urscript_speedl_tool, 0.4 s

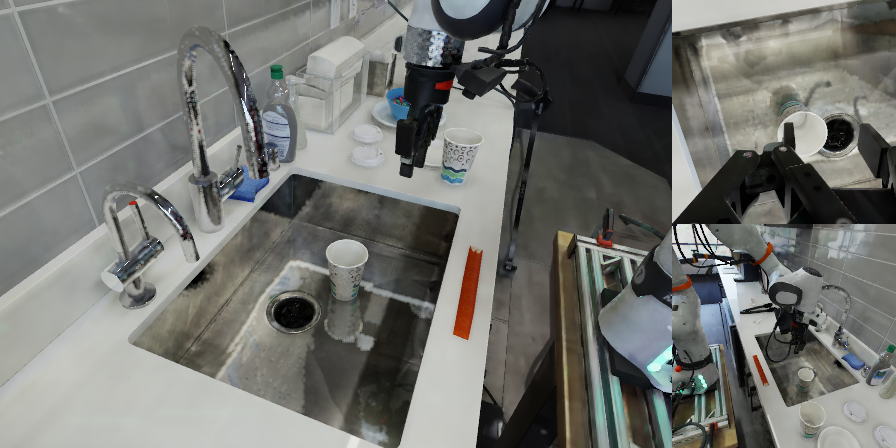R 147 354 627, -3 99 -11, -52 -11 -84, 52. Camera 693, 3 61 79, 100 -4 0

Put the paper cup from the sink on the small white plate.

speedl(in_tool([-0.064, 0.006, 0.131, 0.08, -0.02, 0.08]), a=5)
rq_move(108)
